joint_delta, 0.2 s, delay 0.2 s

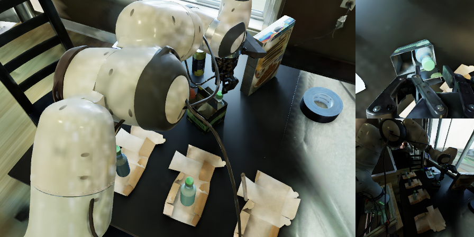R joints 2 41 -19 -86 14 124 -148, 690 -161 201, -1 0 -100, -79 -61 1, 44. Camera 0 -175 955, 56 14 -81, 24 -97 0

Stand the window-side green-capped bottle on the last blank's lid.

R496529507491514548496501
